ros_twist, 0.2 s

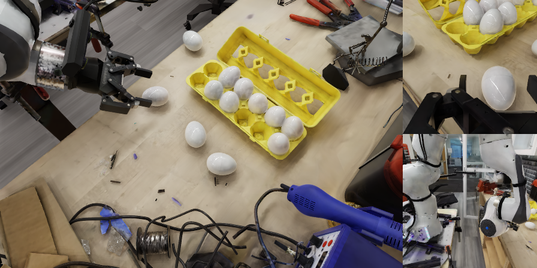R 509 44 46, 62 64 -45, 71 -70 -2, 76. Camera 843 -155 554, -30 34 -89, 74 67 1

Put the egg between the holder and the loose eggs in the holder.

twist: {linear: {x: 0.011, y: 0.012, z: -0.019}, angular: {x: 0.00, y: 0.00, z: 0.00}}
gripper: {position: 0.076}
